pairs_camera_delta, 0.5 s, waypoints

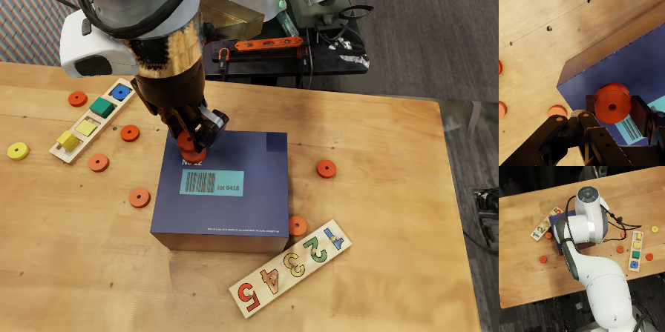R -87 -42 466, 0 45 89, 83 50 -25, 36. Camera 556, 1 -45 -89

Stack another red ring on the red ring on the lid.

position x=+2 y=+8 z=+2 rotation rx=+0.2 ry=-0.1 rz=+0.9 grip=-35
